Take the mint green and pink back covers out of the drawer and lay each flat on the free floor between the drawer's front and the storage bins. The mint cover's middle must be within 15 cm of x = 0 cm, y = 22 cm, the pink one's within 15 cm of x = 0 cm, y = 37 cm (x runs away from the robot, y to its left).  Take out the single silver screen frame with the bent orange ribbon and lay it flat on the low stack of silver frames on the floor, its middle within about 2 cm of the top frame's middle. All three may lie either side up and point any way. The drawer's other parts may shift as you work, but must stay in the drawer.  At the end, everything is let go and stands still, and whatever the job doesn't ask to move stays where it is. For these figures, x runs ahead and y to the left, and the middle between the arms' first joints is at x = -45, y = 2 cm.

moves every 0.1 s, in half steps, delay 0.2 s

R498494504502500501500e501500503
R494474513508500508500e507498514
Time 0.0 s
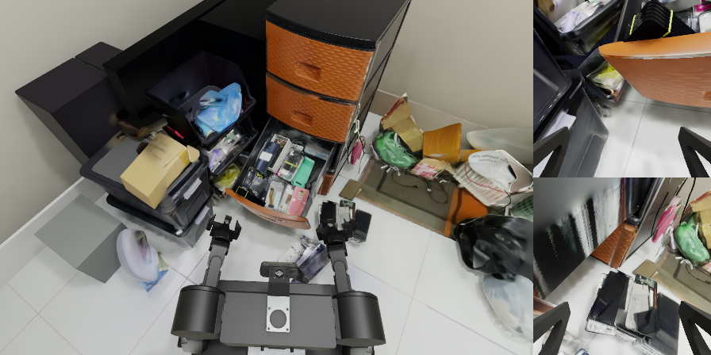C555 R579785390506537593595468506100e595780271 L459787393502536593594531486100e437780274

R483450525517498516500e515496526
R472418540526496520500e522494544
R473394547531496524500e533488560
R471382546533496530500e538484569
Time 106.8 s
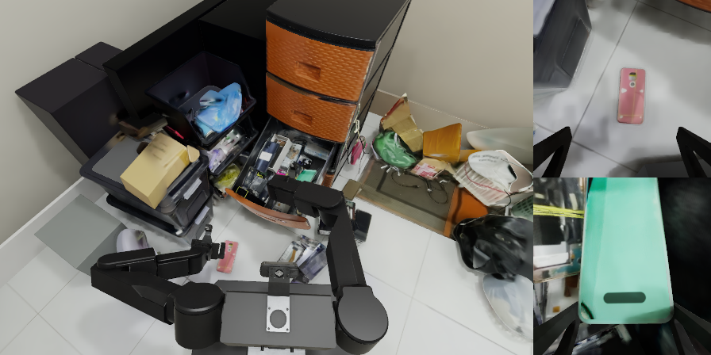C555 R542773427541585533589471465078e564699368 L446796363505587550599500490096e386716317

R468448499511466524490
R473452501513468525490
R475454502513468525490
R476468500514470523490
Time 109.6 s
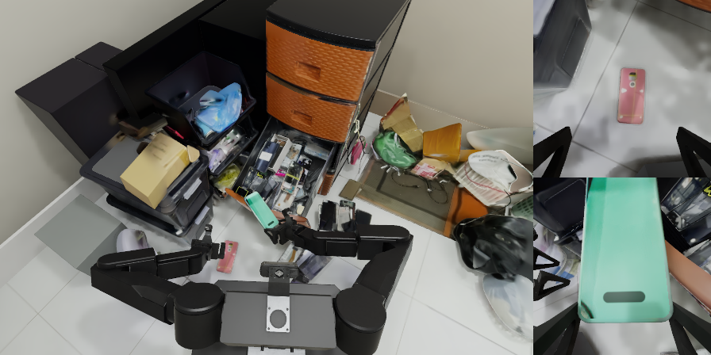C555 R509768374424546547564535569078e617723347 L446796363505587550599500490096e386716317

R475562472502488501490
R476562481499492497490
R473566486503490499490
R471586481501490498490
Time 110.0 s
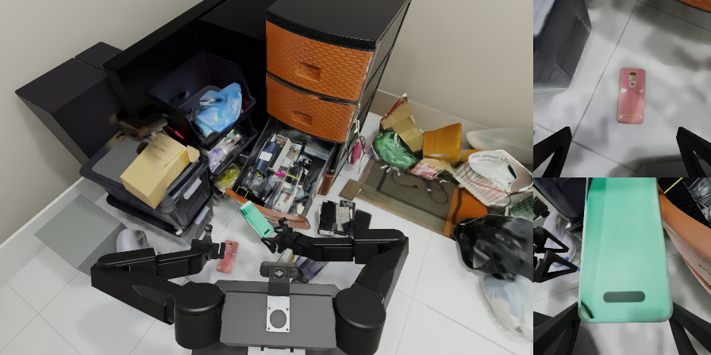C555 R506778370420542542557533575078e614728347 L446796363505587550599500490096e386716317

R481570483499494497490
R486568492500496496490
R482570496502494496490
R481590494499494493490
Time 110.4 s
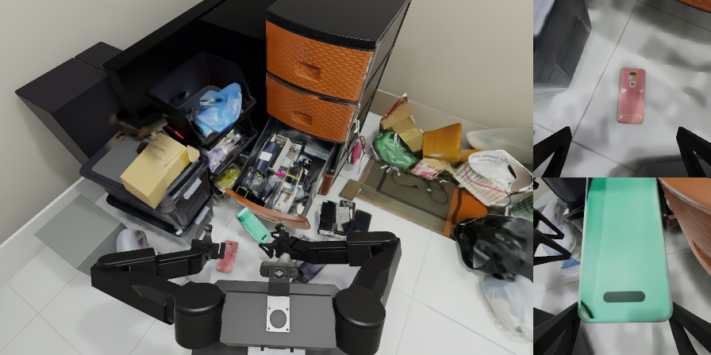C555 R503789369418542540554532578078e609733347 L446796363505587550599500490096e386716317

R486568492499496493490
R490564498500498491490
R486568503500496489490
R480586500499496487490
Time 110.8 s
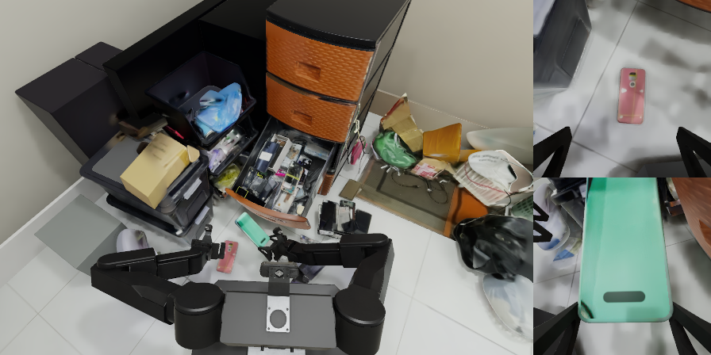C555 R502801369419545539554530578078e604738347 L446796363505587550599500490096e386716317

R485562494500496491490
R489562500500498489490
R491570507500498485490
R483582508502496481490
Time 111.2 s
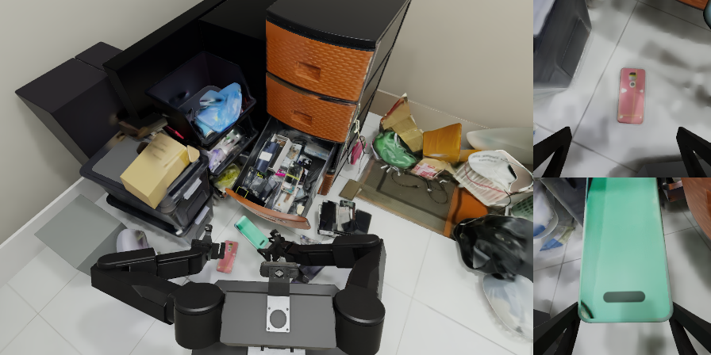C555 R501813371422550538556527578078e598741348 L446796363505587550599500490096e386716317

R485584509500496480490
R489584515501496478490
R491580520501498478490
R492576523501498477490
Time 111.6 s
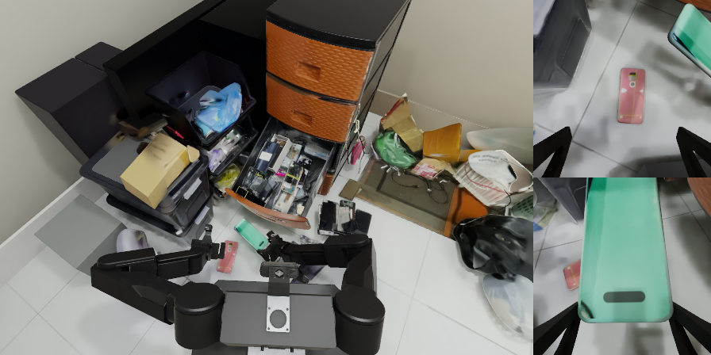C555 R500827375429559538558519579078e589745349 L446796363505587550599500490096e386716317

R491576525502498475490
R491572525501498477490
R492570529501498477490
R495566531503498477490
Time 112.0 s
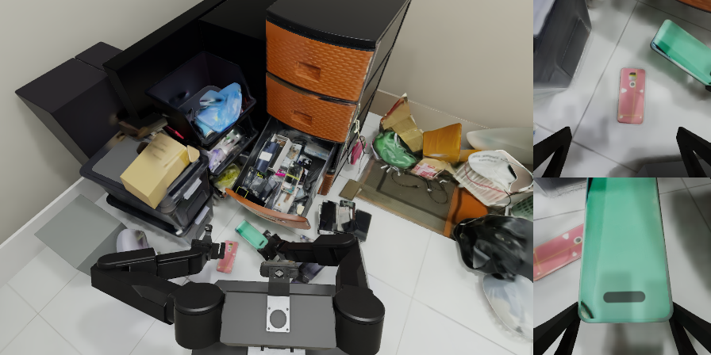C555 R500840381439569538560510579078e577748350 L446796363505587550599500490096e386716317

R496556529505498478490
R496542518503498484490
R495538507501498492490
R493536497e468526478
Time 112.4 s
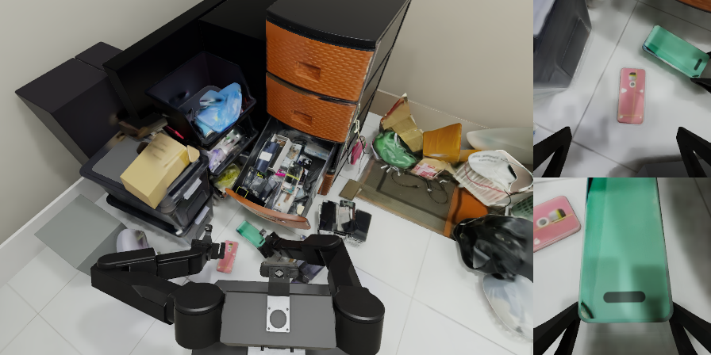C555 R500849388448576539561501579078e566751348 L446796363505587550599500490096e386716317

R493536491e472528475
R489526491
R485516500
R483508504
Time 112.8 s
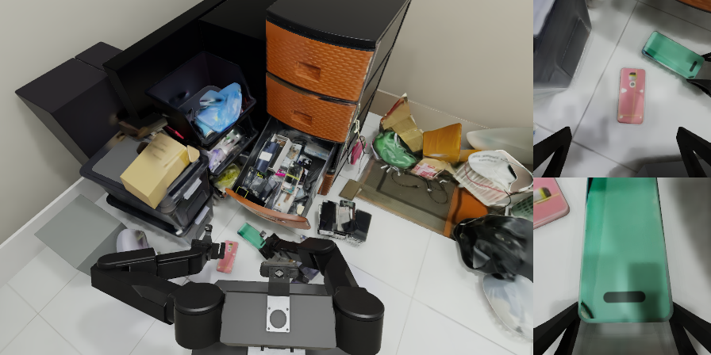C555 R502856387449577538561501579078e562754345 L446796363505587550599500490096e386716317

R484512497
R486516492
R484518491
R483512493
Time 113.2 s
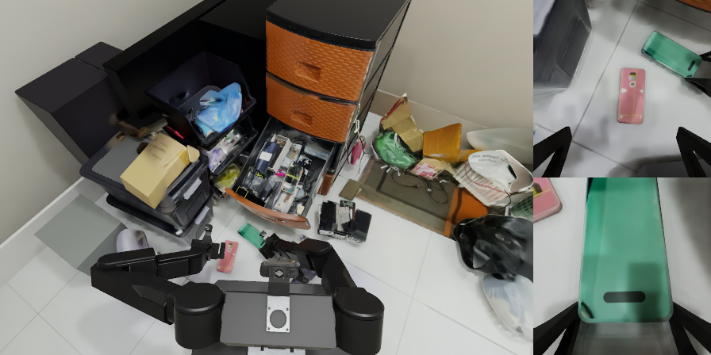C555 R501858388449577539561500579078e559755344 L446796363505587550599500490096e386716317

R485506495
R485502494
R484500491
R481500489
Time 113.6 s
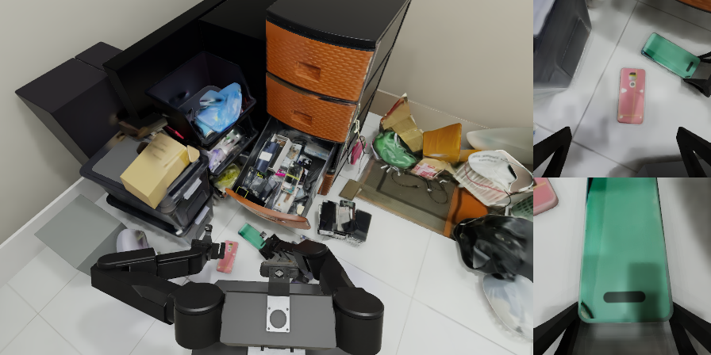C555 R502859388450577539562500579078e556756343 L446796363505587550599500490096e386716317

R482500490
R482500490
R488500493
R497502497
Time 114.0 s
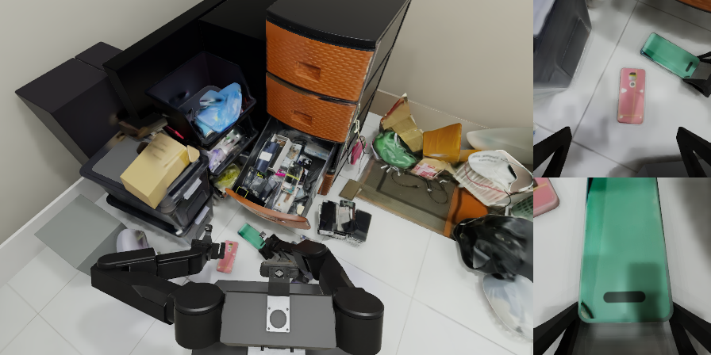C555 R500859388449577539561500579078e555756343 L446796363505587550599500490096e386716317

hold
hold
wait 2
R500500500501500498522
R500500500501500498522
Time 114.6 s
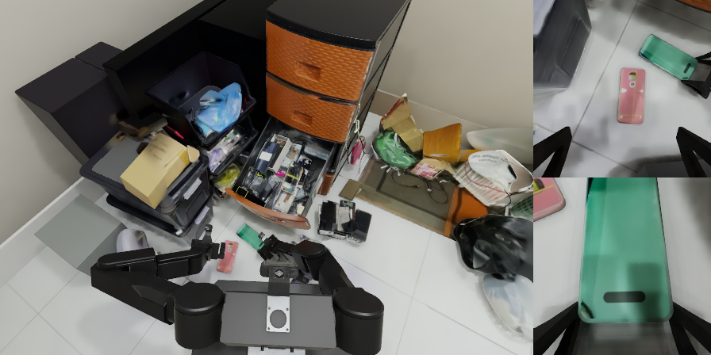C555 R499859387449577539561500579078e555756342 L446796363505587550599500490096e386716317

R497500497500500500518
hold
hold
hold
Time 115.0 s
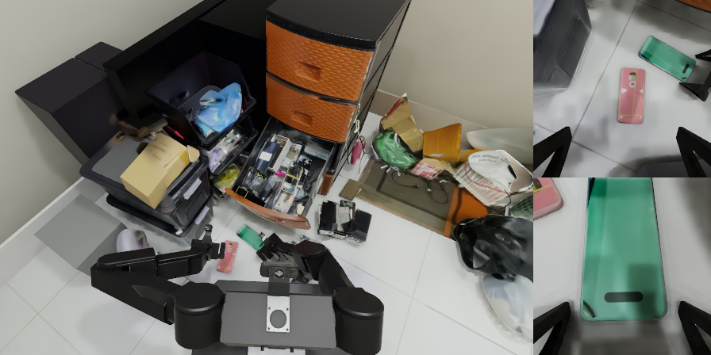C555 R500859388449577539561500579099e554756342 L446796363505587550599500490096e386716317

hold
R498488499
R500476500
R502438496
R519406512
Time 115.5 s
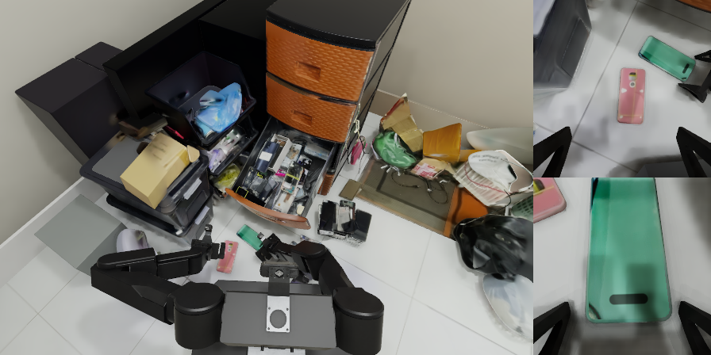C555 R497859386449577539561500579099e556756343 L446796363505587550599500490096e386716317

R511394490504498511500
R492402457506498516500
R485444450501496513500
R488474473499496508500
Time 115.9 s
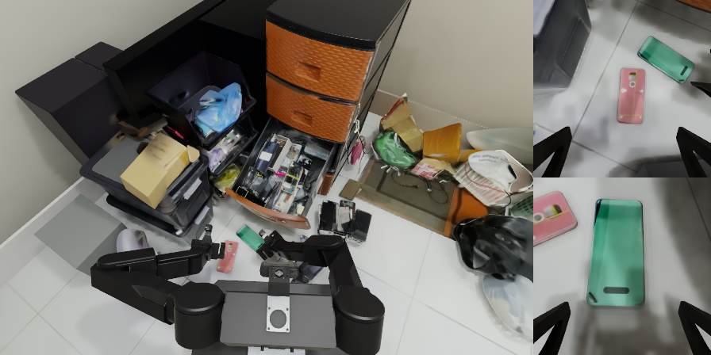C555 R501845385450576543562497578099e571750349 L446796363505587550599500490096e386716317

R506492507
R513498515
R513498515
R513498515
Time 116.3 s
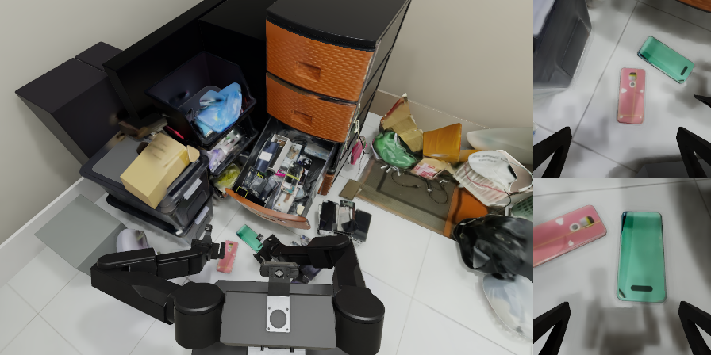C555 R497840378445573540560500580099e576749349 L446796363505587550599500490096e386716317

R513498515
R512498512
R508498508
R502498505
R500498504
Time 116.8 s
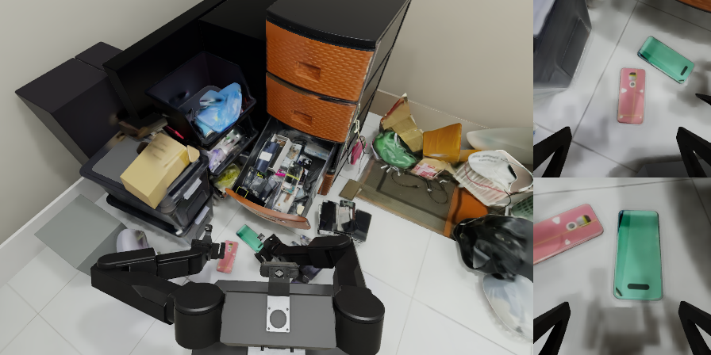C555 R498840378446574541560500580099e576749349 L446796363505587550599500490096e386716317

hold
hold
hold
hold
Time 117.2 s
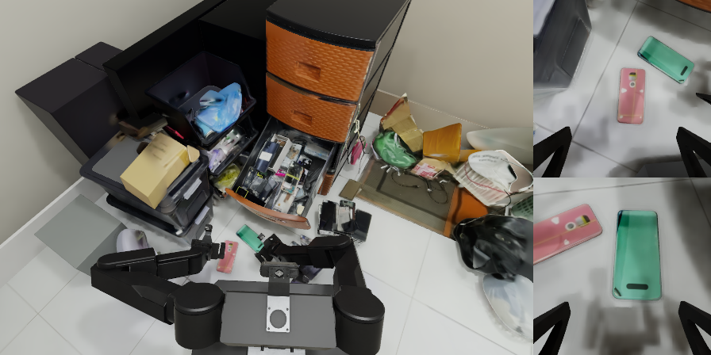C555 R499840379446574541560500580099e577749349 L446796363505587550599500490096e386716317

hold
hold
hold
hold
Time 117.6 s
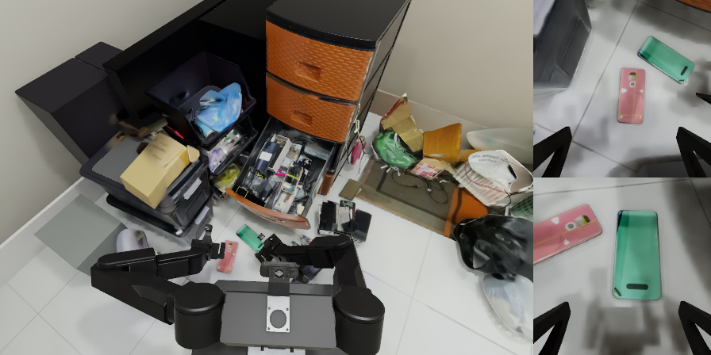C555 R499840379446574541560500580099e577749349 L446796363505587550599500490096e386716317

hold
hold
hold
hold
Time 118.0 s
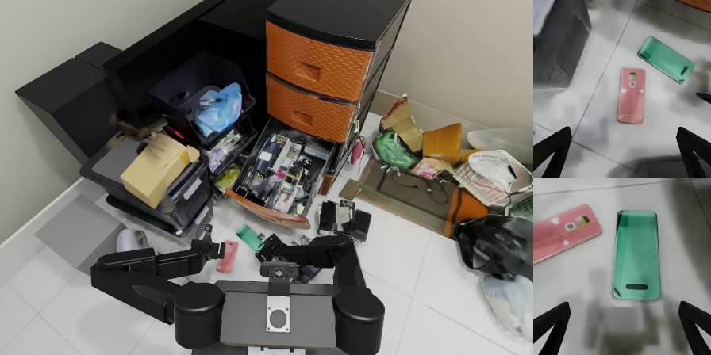C555 R499840379446573541560500580099e577749349 L446796363505587550599500490096e386716317

done
